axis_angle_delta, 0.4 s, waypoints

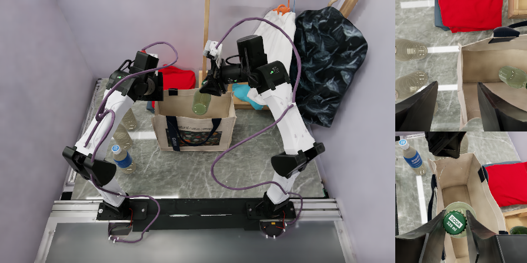R 330 -22 403, 22 89 -40, 97 -22 4, 29. L 368 172 306, 67 -1 -75, -3 -100 -2, 56. Camera -176 10 961, 51 -1 -86, -1 -100 1

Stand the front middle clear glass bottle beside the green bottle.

right position: -3.3 -10.2 7.8; rotation: 0.08 -0.07 -0.99 26.0; gripper: 0.0
left position: 0.0 -1.0 -0.8; rotation: 0.51 0.86 0.02 2.3; gripper: 5.6
